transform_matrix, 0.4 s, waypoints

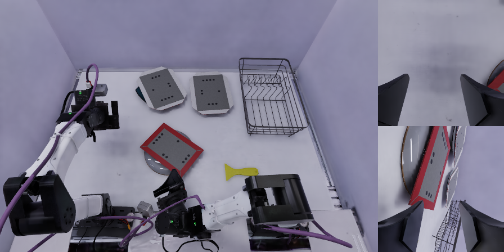R 124 69 89, 85 44 -30, 29 11 95, 50. L 318 339 132, 64 6 -77, 9 -100 0, 74. Camera -129 14 855, 52 1 -85, 3 -100 1
right matrix: -0.447 0.288 0.847 0.124 0.894 0.105 0.436 0.069 0.037 0.952 -0.305 0.089; gripper: 0.050
left matrix: 0.762 0.089 0.641 0.318 0.065 -0.996 0.061 0.339 0.644 -0.004 -0.765 0.132; gripper: 0.074

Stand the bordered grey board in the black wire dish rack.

right matrix: -0.443 0.235 0.865 0.128 0.896 0.124 0.426 0.065 -0.007 0.964 -0.266 0.040
left matrix: 0.762 0.089 0.641 0.318 0.066 -0.996 0.060 0.339 0.644 -0.004 -0.765 0.132; gripper: 0.075
